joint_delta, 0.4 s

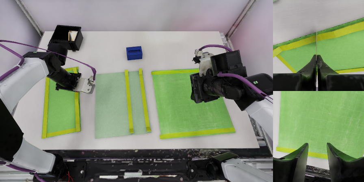R joints 15 69 63 -53 0 0, 260 -232 170, 50 14 -86, 27 -96 0, 35. L joints -3 98 72 -56 9 100, 344 295 76, 11 -17 -98, -96 22 -15, 0. Camera 3 8 709, 45 -1 -89, -1 -100 1

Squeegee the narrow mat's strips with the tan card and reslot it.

R500500500500500500501 L478368348512498473499
